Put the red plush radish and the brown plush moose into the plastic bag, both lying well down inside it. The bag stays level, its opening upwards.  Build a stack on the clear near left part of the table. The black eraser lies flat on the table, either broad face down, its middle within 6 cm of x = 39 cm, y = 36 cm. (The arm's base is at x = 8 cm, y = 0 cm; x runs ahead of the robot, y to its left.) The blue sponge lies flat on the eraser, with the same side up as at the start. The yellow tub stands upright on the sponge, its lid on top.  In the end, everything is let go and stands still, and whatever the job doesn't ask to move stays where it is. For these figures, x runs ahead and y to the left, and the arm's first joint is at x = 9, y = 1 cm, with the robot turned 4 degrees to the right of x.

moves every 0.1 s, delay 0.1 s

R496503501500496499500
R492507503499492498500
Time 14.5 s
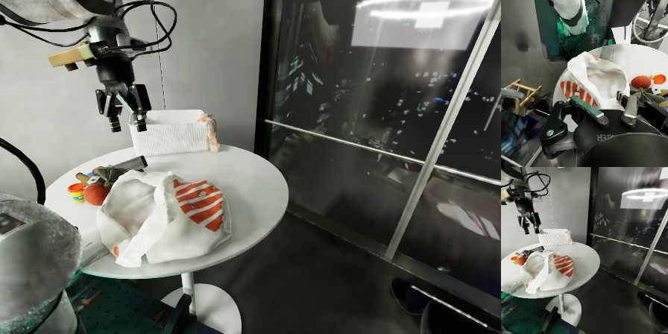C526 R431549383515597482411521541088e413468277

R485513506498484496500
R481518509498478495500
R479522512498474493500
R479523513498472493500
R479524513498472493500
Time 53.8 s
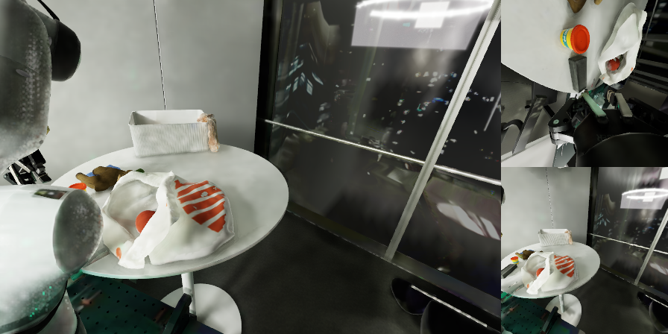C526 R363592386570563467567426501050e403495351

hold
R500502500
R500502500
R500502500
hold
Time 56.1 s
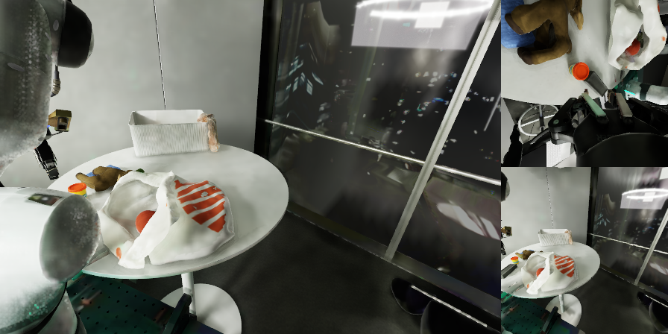C526 R360593403540585466559447439050e411490349

R506502514521523504500
R506502514521523504500
R506502514521523504500
R506502513521523505500
R507502513521523505500
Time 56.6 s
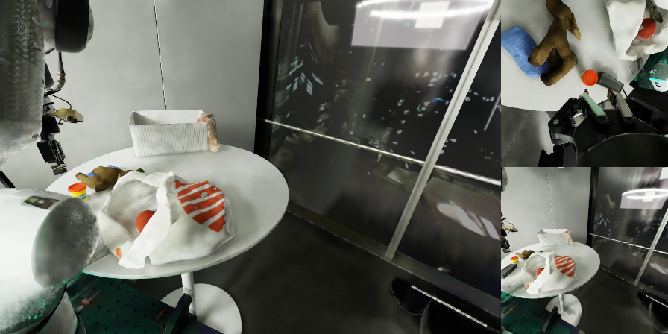C526 R358594412525594477539469414050e414484344

R507501513520523505500
R508501513520523504500
R508502513520523504500
R507504512520523505500
R507505512521523505500
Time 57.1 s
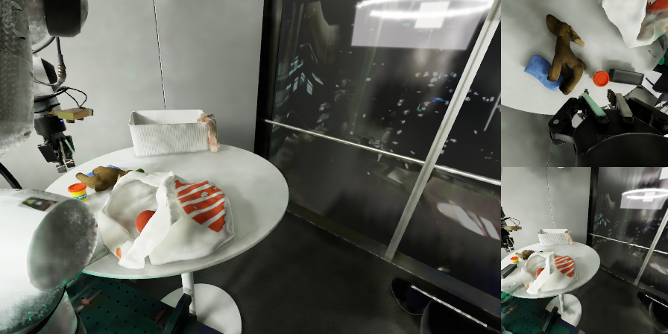C526 R357595420515599493514491401050e416480339

R508506512521523505500
R509507512521523504500
R510508512521522503500
R509508510519520503500
R507507505516516502500
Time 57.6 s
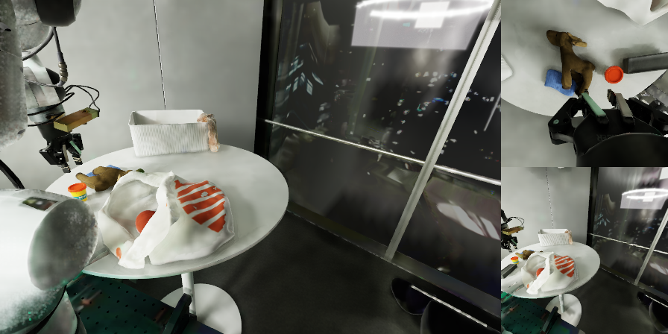C526 R358597426509599509488510401050e416478336

R506505503514513502500
R506504502513512502500
R506504502513511502500
R506504500511510502500
R505504499511509502500
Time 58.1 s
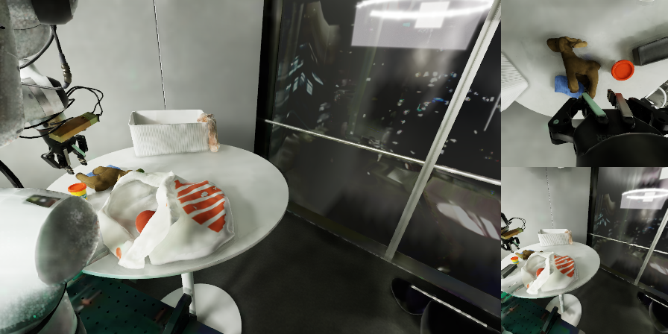C526 R358600430509597521470523408050e415478335

R504503498510508502500
R504502497508505502500
R504501495506502501500
R504500494504501501500
R504499494504500501500
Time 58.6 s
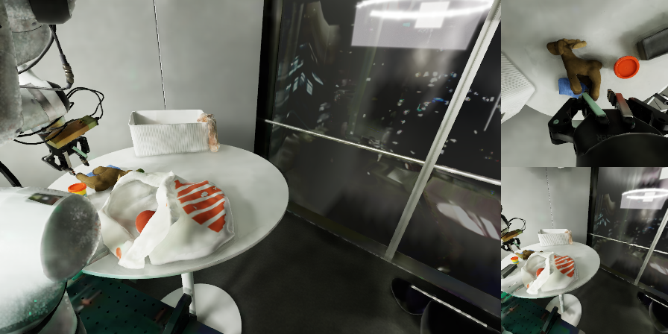C526 R358601431510596526463528411050e415478335

R504499493504500501500
R504499493504499500500
R504499492
R504499493
R502498496
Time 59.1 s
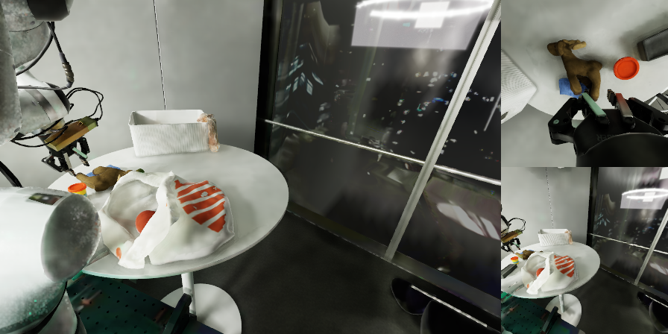C526 R359601431509595529463530412050e415477334

R501499499
hold
R499501502
R499502502
R499502502
R499502501
R498502501
R498502501
R498502501
R499502501
R498511505
R497520508
